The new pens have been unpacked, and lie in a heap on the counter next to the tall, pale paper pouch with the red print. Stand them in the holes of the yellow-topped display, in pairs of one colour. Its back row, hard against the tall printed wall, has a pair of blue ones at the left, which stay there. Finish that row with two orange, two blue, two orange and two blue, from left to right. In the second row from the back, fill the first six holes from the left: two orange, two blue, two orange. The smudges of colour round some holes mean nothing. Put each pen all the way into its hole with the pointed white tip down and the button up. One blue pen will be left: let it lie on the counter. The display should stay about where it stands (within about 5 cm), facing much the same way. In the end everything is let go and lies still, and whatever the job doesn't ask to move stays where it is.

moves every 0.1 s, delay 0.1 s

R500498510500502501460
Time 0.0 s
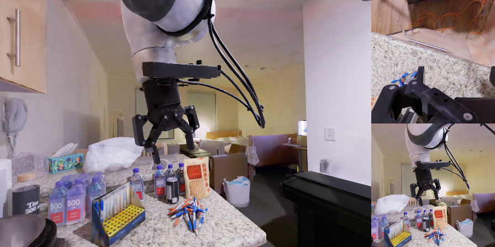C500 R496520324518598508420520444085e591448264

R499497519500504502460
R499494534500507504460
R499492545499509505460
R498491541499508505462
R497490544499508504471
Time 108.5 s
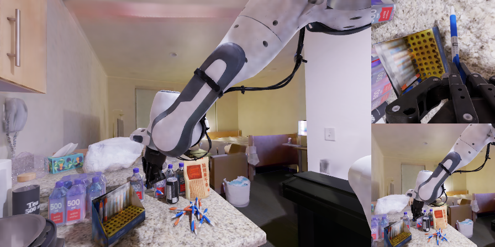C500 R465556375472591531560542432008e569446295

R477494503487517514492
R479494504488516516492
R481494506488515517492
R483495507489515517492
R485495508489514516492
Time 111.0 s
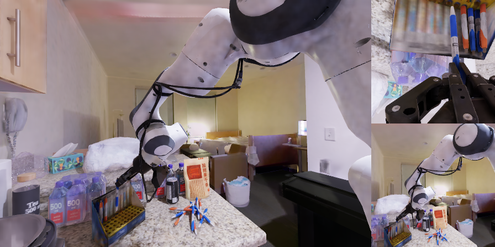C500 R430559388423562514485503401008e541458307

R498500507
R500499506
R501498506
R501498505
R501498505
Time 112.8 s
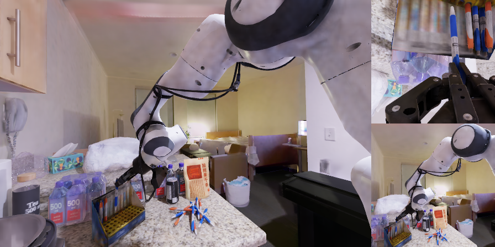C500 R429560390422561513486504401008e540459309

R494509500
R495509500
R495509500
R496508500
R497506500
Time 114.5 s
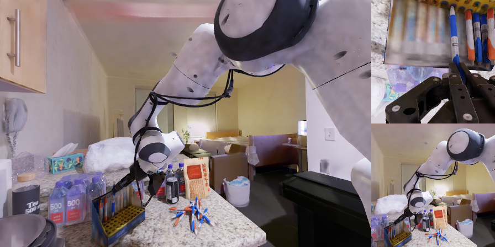C500 R426566390422561513486504401008e537462310

R500504500
R500502500
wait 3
R499505500
R499509501
R499509501
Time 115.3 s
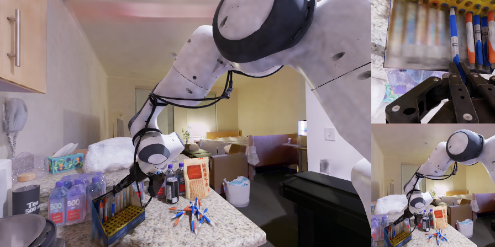C500 R426567390422561513486504401008e536462311

R499510501
R499510501
R499509501
R499509501
R498509501
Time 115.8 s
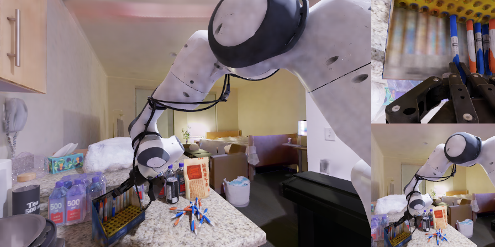C500 R426571390422561514486504401008e534464311

R499506501
R499503500
hold
hold
hold
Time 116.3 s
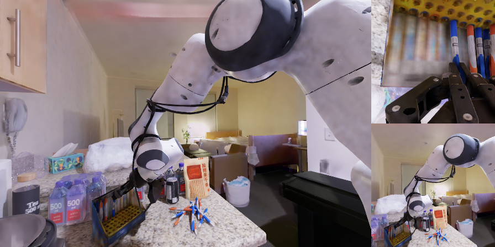C500 R426573390422562514486504401008e533465312

R499499500500500501514
R499500500500500500509
R500500500500500500508
hold
hold
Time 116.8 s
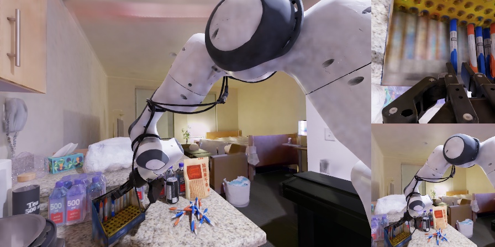C500 R426573390422561514486504401017e533465312

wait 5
R502496499
R504491499
R511483498501499499500
R517475496502498497500
R531470494505495492507
R544468491507493488507
R541474490506495489505
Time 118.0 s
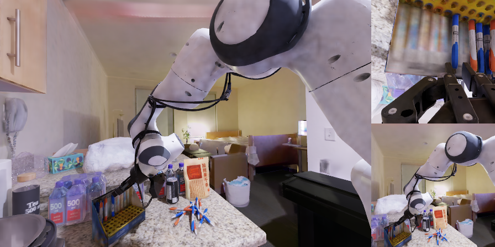C500 R427569390423563513489508401019e535463311

R546479487507493487500
R550485486509491484500
R555490485510489481500
R556490485511488480500
R556490484511487481500
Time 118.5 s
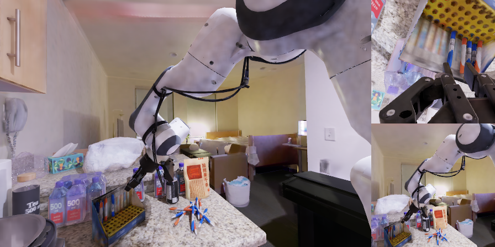C500 R442563389435575512507521403024e545456306

R555490484511487481500
R554492484510487482500
R553493485510486482500
R551496484511486483500
R549497484511485483500
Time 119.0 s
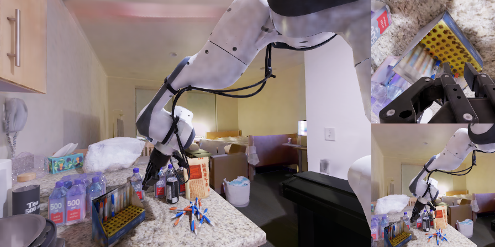C500 R460562388454588513533531411024e555450302

R547499483510485484500
R545500484511485484500
R543501484511485484500
R543502485511485484500
R542503486511485484500
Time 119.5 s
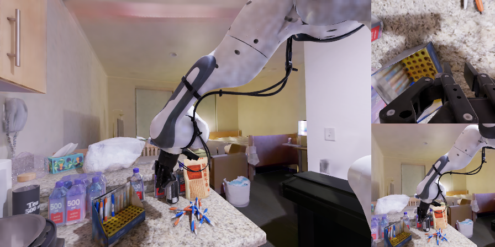C500 R475565386472594520559533427024e564448300

R543504488511485485500
R542504488511486485500
R540505488512486484500
R537506487512486484500
R535507487512486484500
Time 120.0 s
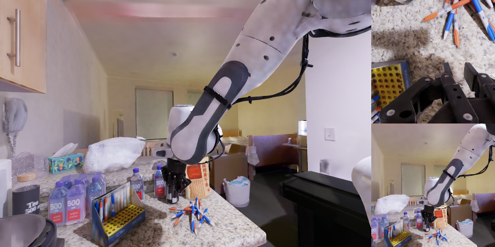C500 R488568385487595530578528445024e569446298

R534509489513486484500
R533510490514487484500
R530512491515487485500
R527514492516488485500
R521517494518489487500
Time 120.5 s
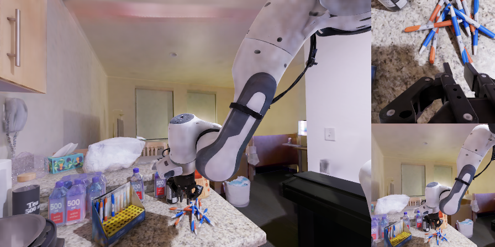C500 R501575383502589546594514469024e570446297

R516521495519489488500
R509524497519491490500
R504525498518493492500
R500523499516494495500
R498516499510496498500
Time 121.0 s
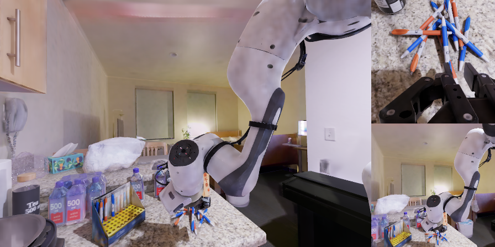C500 R507583383508574567599503484024e566447299

R496513499509497499500
R495509500509498499500
R493508500509497499500
R492509498508497500500
R492509499508497500500
